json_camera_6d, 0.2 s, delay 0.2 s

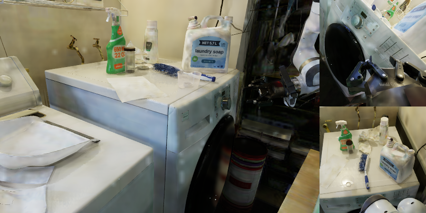R 412 -54 998, -97 17 19, -5 -86 52, 67. Camera 216, 4 -93 -37
{"arm": {"position": [0.412, -0.054, 0.998], "rotation": [-0.255, -0.488, -0.835, -0.049, -0.855, 0.516], "gripper": 0.067}}

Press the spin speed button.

{"arm": {"position": [0.405, -0.048, 0.996], "rotation": [-0.208, -0.504, -0.838, -0.049, -0.850, 0.524], "gripper": 0.068}}
